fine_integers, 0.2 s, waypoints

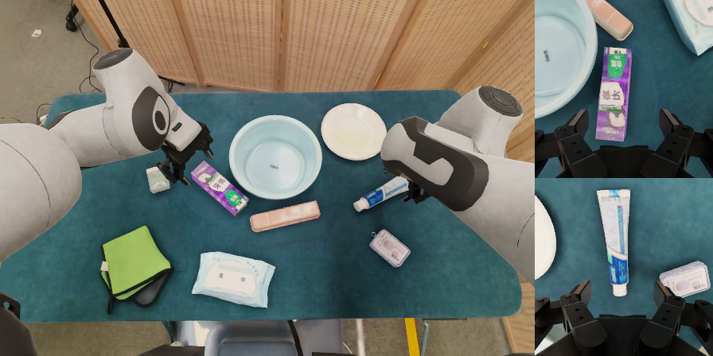R 511 -335 141, -4 10 -99, -90 -45 -1, 70. L 523 163 155, -17 -24 -96, -84 55 1, 78. Camera 226 -29 856, 37 2 -93, 5 -100 0
51103,-33501,14108,-26167,16200,1366,6984,52311,16258,15514,13675,-25202,1920,7785

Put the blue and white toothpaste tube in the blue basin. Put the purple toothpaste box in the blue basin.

52350,-34079,11852,-26415,15740,1583,7000,53791,15603,13404,13025,-25308,1964,7800
